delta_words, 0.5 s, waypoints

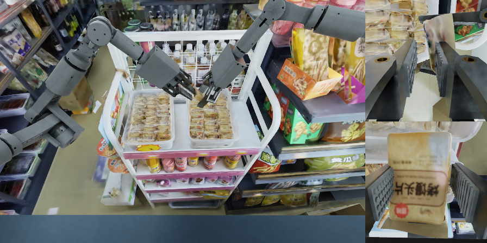R 63 445 456, -47 88 -1, 4 1 -100, 50. L 29 421 457, 70 71 3, 71 -70 3, 16. Base. Head 0 52. Camera 666, 0 79 62, 100 0 0

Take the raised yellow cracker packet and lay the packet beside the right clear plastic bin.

R down 1 near 1 tipaway 0 close 2 L up 2 tipaway 0 open 12 B500500500 E500500
